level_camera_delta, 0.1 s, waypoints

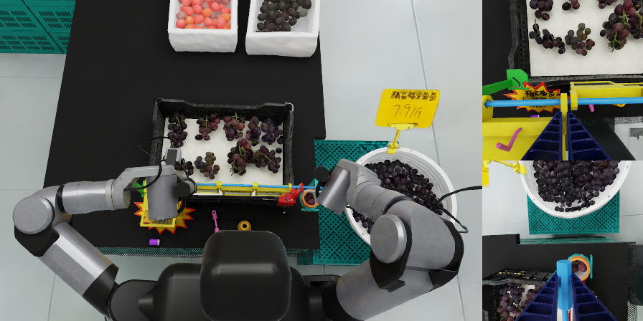R 317 1081 243, 32 93 20, -3 22 -98, 17. L -172 1072 247, 0 95 31, 100 2 -4, 8. Camera 1394, 1 96 29, 100 -2 0

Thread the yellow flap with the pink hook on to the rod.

R482500500499499499483 L486500502500500500492
